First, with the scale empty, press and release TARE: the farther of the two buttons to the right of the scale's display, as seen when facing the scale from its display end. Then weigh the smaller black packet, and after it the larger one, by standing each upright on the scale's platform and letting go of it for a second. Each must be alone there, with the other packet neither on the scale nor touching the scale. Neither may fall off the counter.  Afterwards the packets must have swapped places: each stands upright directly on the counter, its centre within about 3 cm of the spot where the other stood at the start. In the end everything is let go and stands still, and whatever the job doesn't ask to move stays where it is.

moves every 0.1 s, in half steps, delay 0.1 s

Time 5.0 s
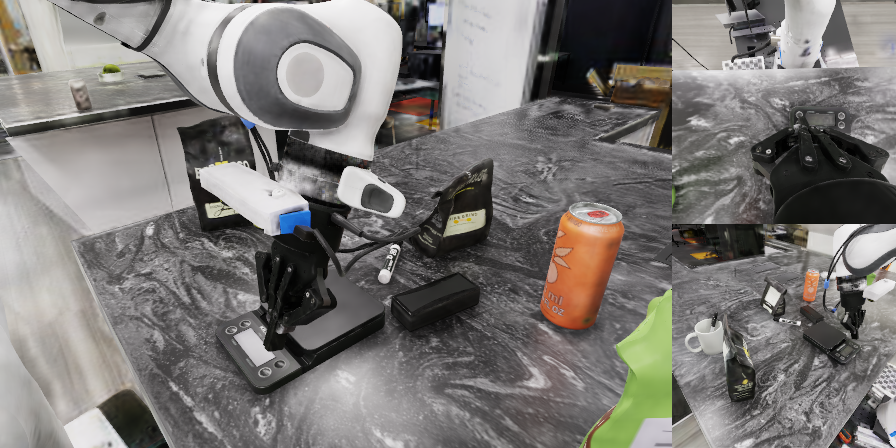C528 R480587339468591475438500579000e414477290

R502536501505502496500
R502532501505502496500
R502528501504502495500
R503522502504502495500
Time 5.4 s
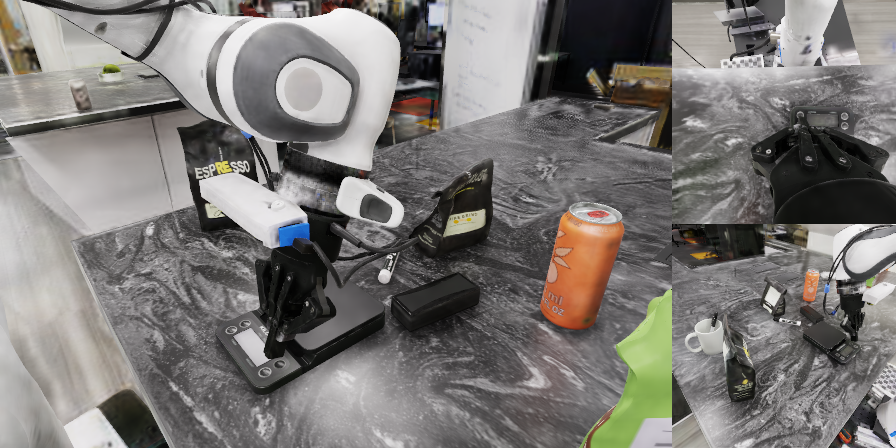C528 R479590339469592475439500579000e414476290

R503520502504502495500
R503518502504502495500
R503518502504502495500
R500514500
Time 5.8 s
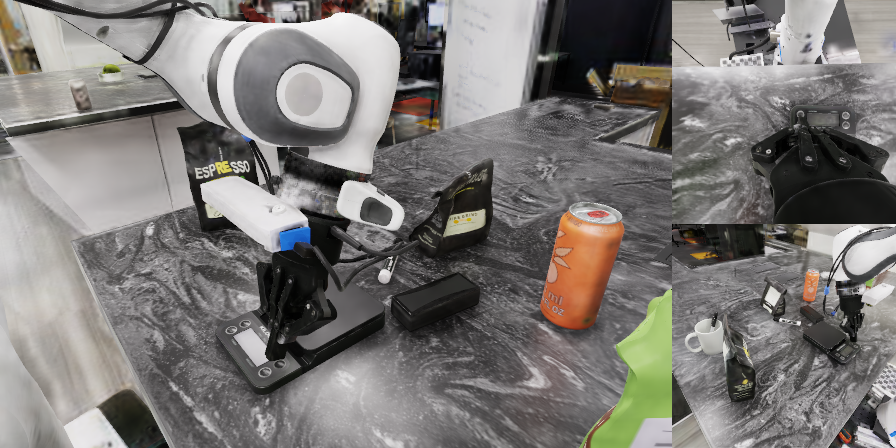C528 R480591339469592476439500579000e415476291

R498510499
R498504499
hold
hold
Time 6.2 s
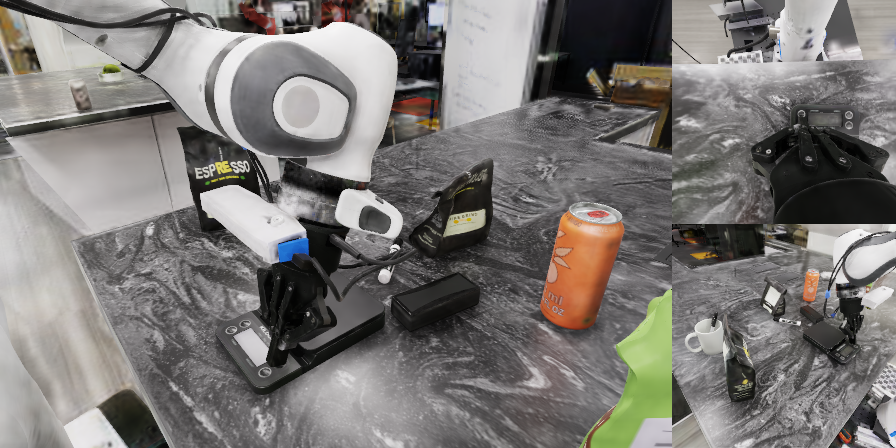C528 R480593339470592476439500579000e414476291

R500496500
hold
hold
hold
hold
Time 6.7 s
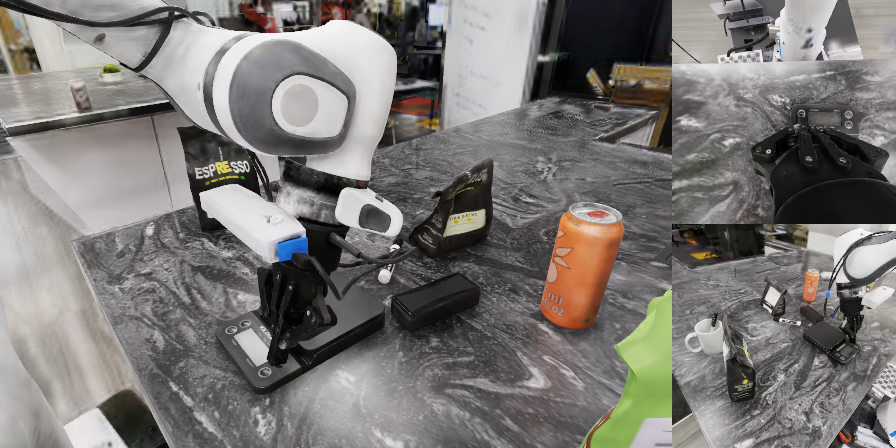C528 R480593339470593477439500579000e414476290

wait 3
R498506499
R500512500
R500516500
R502522501
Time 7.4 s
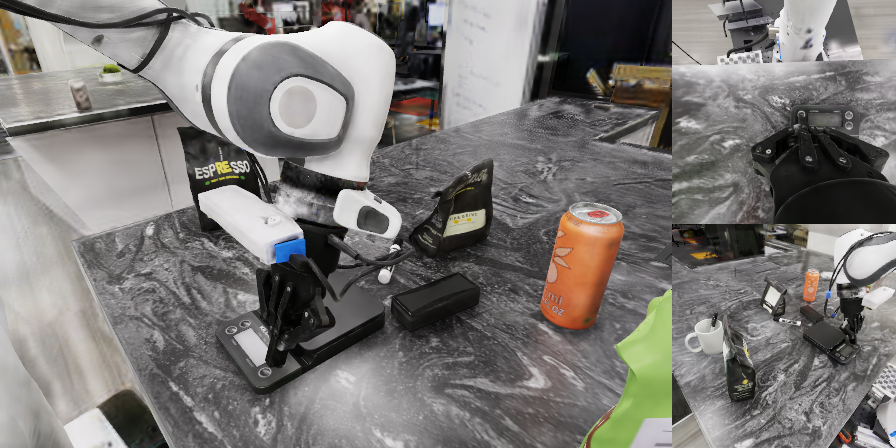C528 R480593339470593477439500579000e414476290

R503518502
R503514502
R503512502
R503512502
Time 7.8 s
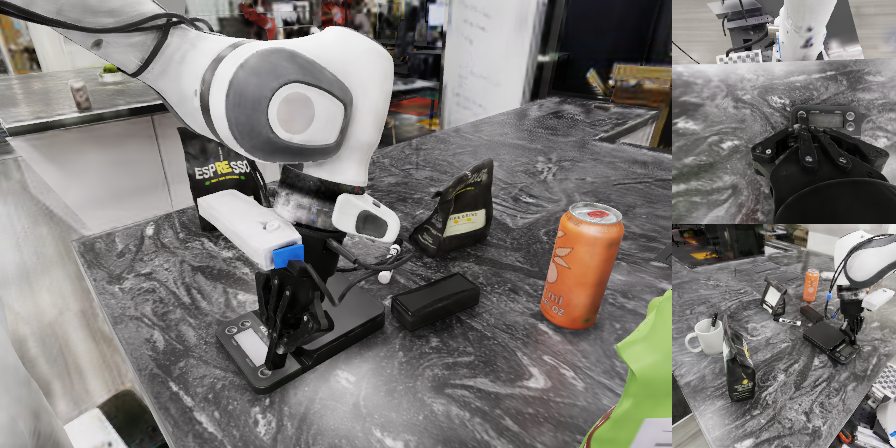C528 R479594339470593477439500579000e414477290

R503512502
R503512502
R503512502
R503512502
R506488505
R510466507502498501500
R527444524504498498500
R542424541507498497500
R551418552508498499500
R553422560507498500500
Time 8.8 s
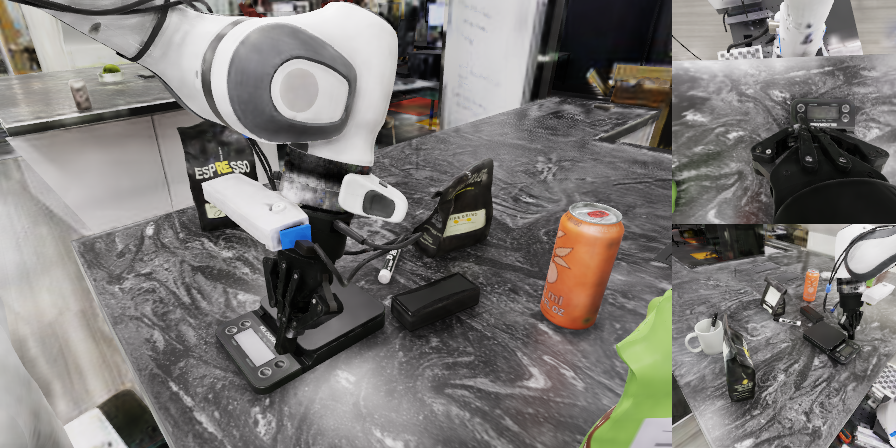C528 R483588342474594480440500580000e413477290

R551432566509496501500
R552442572509496504500
R551448576508494506500
R551452579510494507500
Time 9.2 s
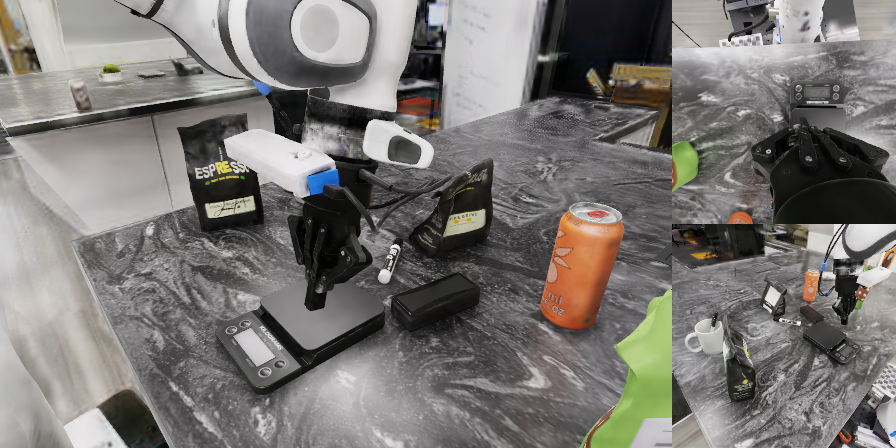C528 R492579349479597485440500580000e415476291

R553454580509494509500
R554454582509494509500
R556456583509492509540
R558458584510492507540
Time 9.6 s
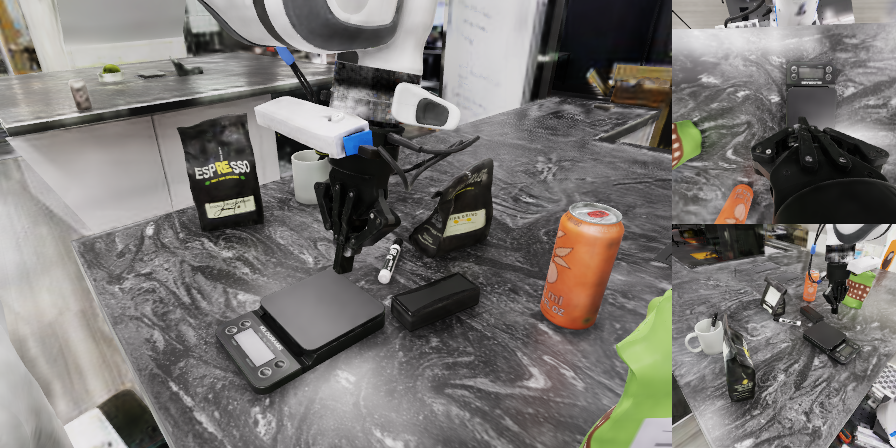C528 R501572357481598489440497580001e420475295

R559460585510492507540
R559462585510492507540
R561464586510492507540
R561466586508492506540
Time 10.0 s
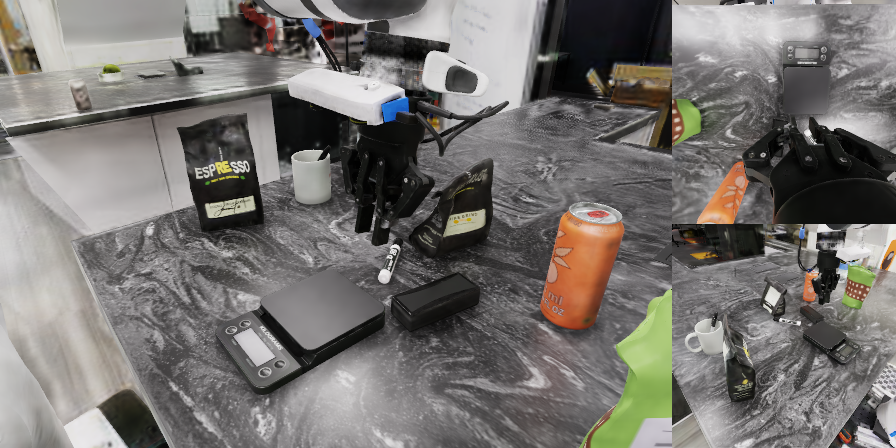C528 R510567366484598494440495580033e426474301

R560468588508492506534
R560468591508492506525
R560470591510492507517
R560470591510492507508
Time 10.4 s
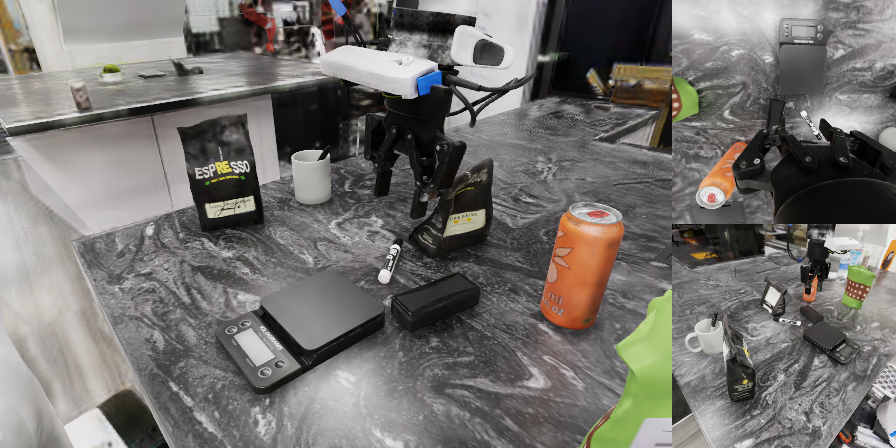C528 R519562376486599498440493580067e433475307

R560472591510492507500
R559474592508492506500
R559476595509492504500
R558478597509492504500
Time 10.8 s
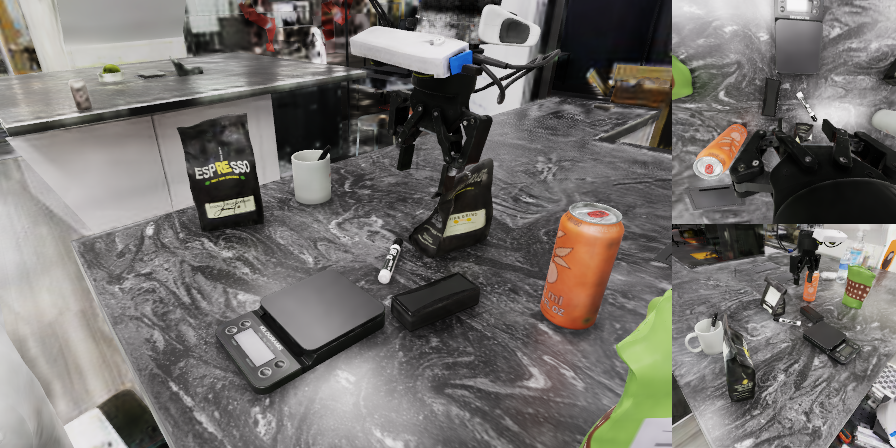C528 R528558385488599503440490579071e440476313

R557482598509492504500
R554486596509492504500
R540492581508492506500
R532496575508490506500
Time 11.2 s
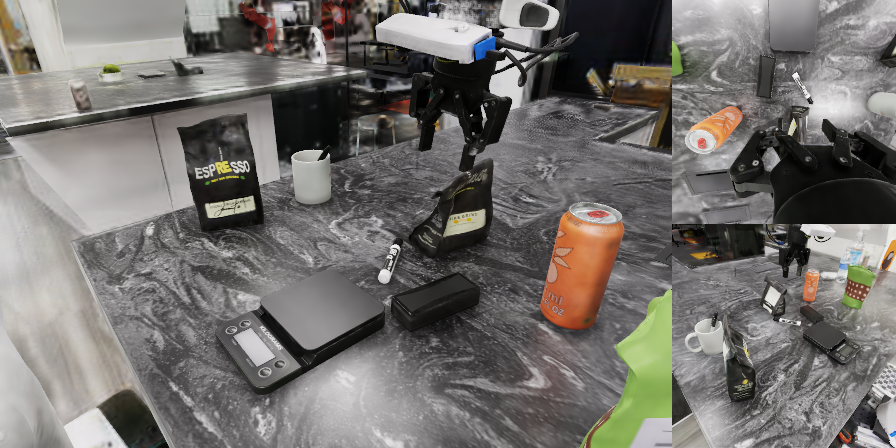C528 R537555395490599508440488579071e446478320

R527498569505490506500
R525498565505490506500
R520498561505490506500
R511500553505490506500
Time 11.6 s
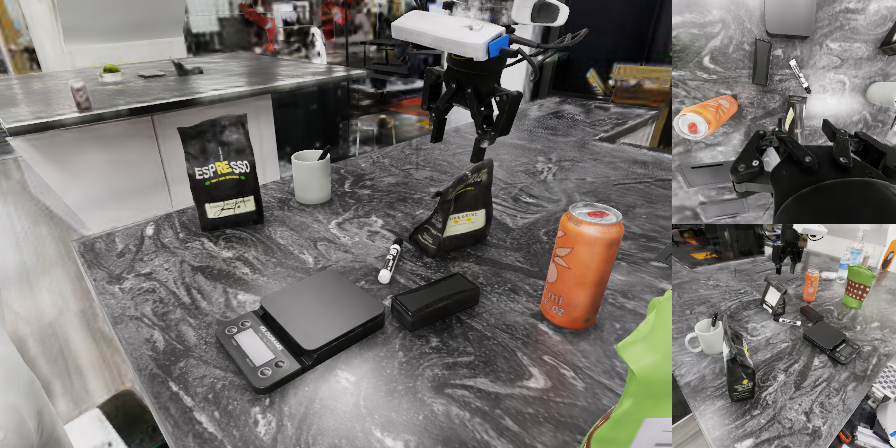C528 R542554401491599510440486579071e451481324

R508500547504492505500
R504500545504492505500
R504500545504492505500
R503502547504492505500
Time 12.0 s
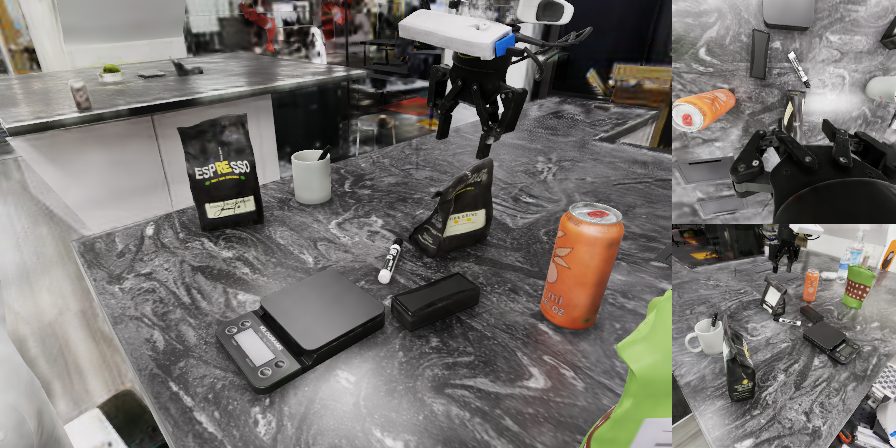C528 R544554404492599512440486578071e453482326

R505504548505492506500
R503504547505492506500
R501504540503492507500
R499504536503492507500
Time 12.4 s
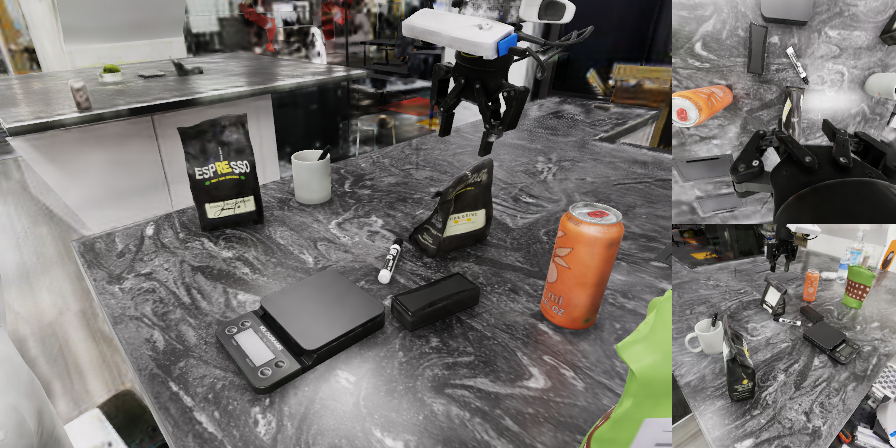C528 R546554407492599513440485578071e454483327

R494504533503492507500
R493504530503492507500
R492502529503492507500
R492502529503492507500
